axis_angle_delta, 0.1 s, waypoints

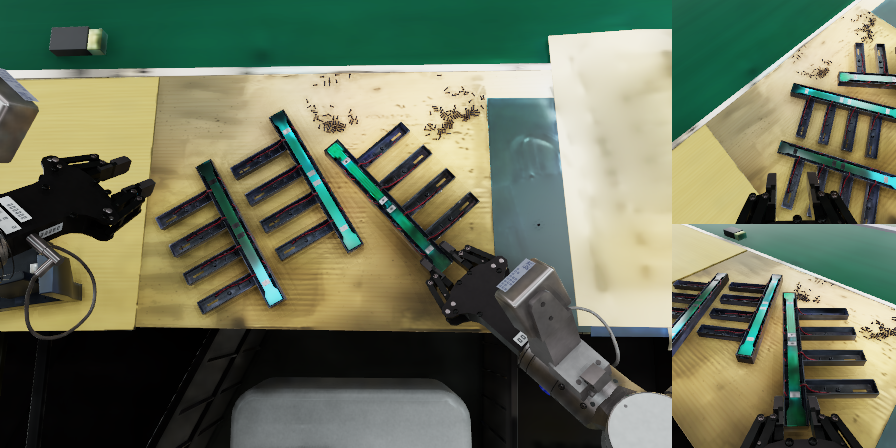R 428 -121 35, 64 60 -47, 67 -75 -4, 23. L 495 198 152, 53 -43 -74, -65 -76 -3, 28. Camera 360 -38 612, 19 6 -98, 1 -100 -6

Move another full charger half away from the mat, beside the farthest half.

right position: 0.1 0.1 -1.7; rotation: -0.70 -0.68 0.22 2.1; gripper: 0.0
left position: -0.9 2.4 1.7; rotation: -0.25 -0.29 0.93 8.4; gripper: 3.0
